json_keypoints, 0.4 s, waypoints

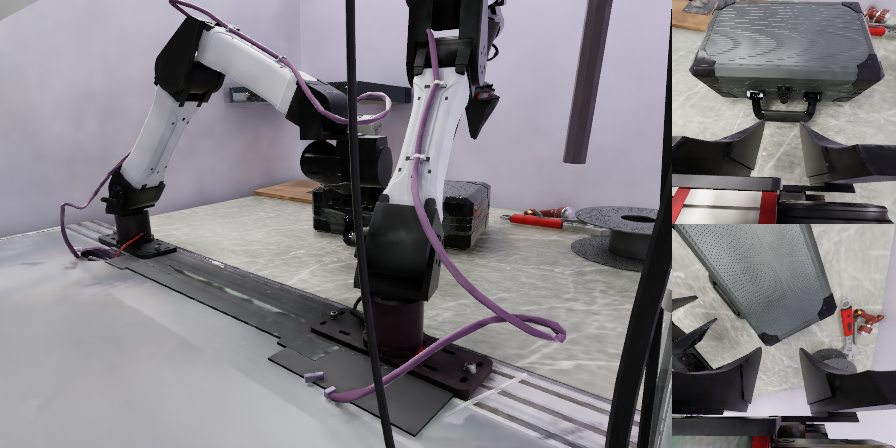R 420 -166 215, 14 38 -92, 96 -28 3, 60. L 244 -78 87, 90 22 -38, 24 -97 1, 59. Camera -373 -551 264, 73 64 -26, 66 -75 -1
{"right": {"points": [403.7, -211.2, 325.0, 382.0, -154.9, 213.9, 458.4, -177.3, 216.2]}, "left": {"points": [136.0, -104.6, 131.8, 253.6, -116.3, 87.0, 234.4, -39.6, 86.4]}}

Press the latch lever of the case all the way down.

{"right": {"points": [403.0, -211.2, 322.5, 379.2, -155.0, 211.7, 456.0, -177.5, 212.7]}, "left": {"points": [136.3, -104.8, 131.3, 253.8, -116.9, 86.2, 234.5, -39.6, 85.5]}}
